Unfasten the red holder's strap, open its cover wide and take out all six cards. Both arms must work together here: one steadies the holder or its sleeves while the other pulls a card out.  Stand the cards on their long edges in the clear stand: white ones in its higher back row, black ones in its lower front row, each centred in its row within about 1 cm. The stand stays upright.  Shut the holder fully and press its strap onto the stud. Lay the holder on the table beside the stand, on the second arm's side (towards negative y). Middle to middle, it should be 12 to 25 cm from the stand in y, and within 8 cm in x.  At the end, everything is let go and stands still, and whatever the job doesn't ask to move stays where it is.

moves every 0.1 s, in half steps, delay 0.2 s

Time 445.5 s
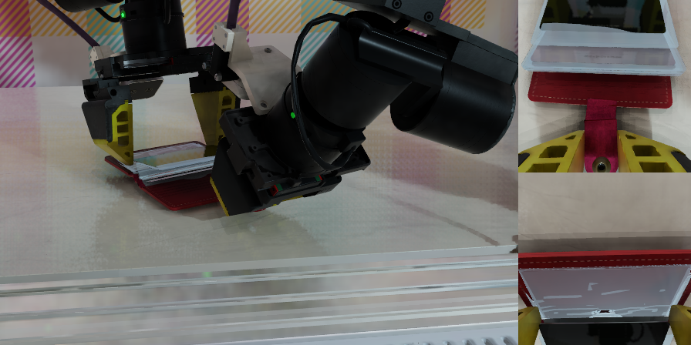C517 R479548409516598487581495559084 L499545381459568561582497557020

R470494556522504517500 L511492477496508501490
R476494543518502513500 L508492487498506502490
R481494532515502510500 L503492494
R486496524511502508500 L498492500
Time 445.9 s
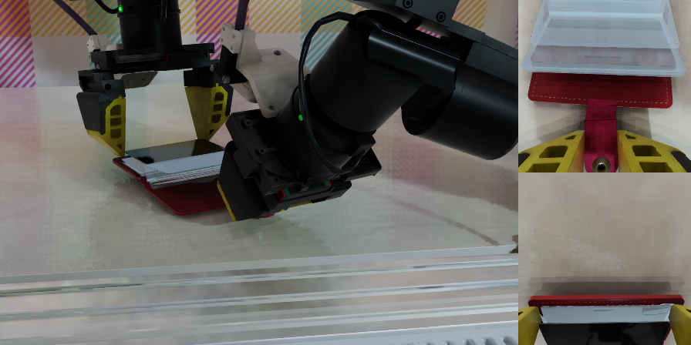C517 R475548415510599493582496558084 L501546377461569561584498555020

R494496515505502505500 L498492500
R499496508 L498492500
R502496502 L498492500
R502496498 L498492500
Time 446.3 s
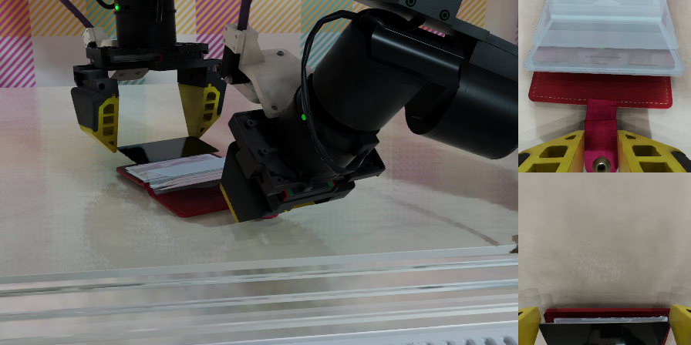C517 R473548418506600497582496557084 L501546377461569561584498555020

R503496496 L498494502
R503496496 L498494502
R503496496 L498494502
R503496496 L498494502
R503496496 L498494502
R503496496 L498494502
R503496496 L498494502
R501496496 L497494504
R500494498 L497494504
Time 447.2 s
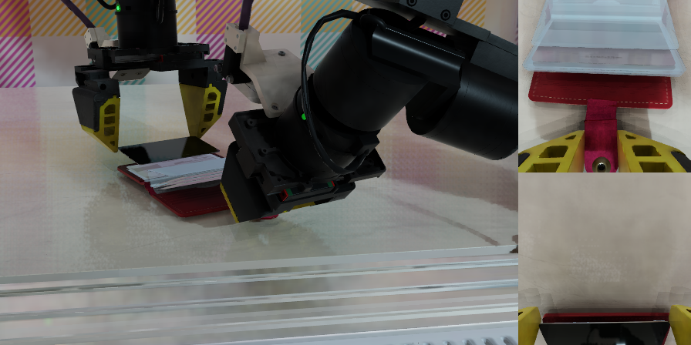C517 R474548418506600497582496557084 L501545377461569561584499554020

R498494498 L497494504
R500494498 L497494504
R500494498 L497494504
R498494498 L498494502
R498494500 L498496502
R498496500 L498496502
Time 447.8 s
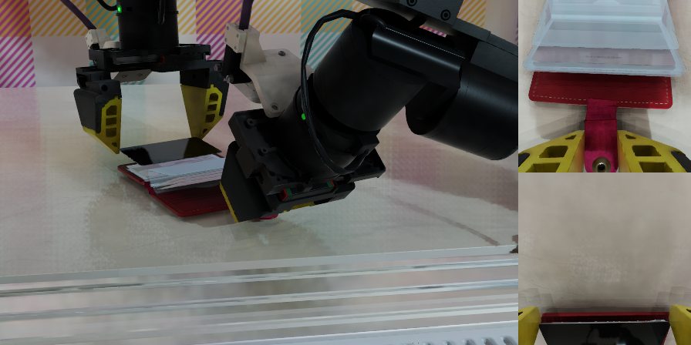C517 R474548418507600497582496557084 L501545377461569561584500554019

R498496500 L498496502
R496478501506500503500 L498496502
R493460505511500508500 L500496502
R494444513522500515500 L495498509
R495440522531500521500 L490502515
R491460523528500516500 L487504522
